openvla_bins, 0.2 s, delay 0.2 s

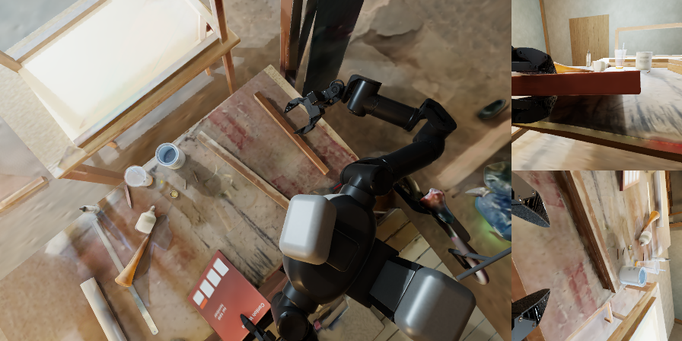R 140 -202 1153, -70 38 60, -39 -91 12, 92. L -54 643 1173, -74 -56 38, 24 31 92, 23. Camera 1335, 0 -13 -99

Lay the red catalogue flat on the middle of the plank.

128 128 128 128 128 128 255 128 128 128 128 128 128 0
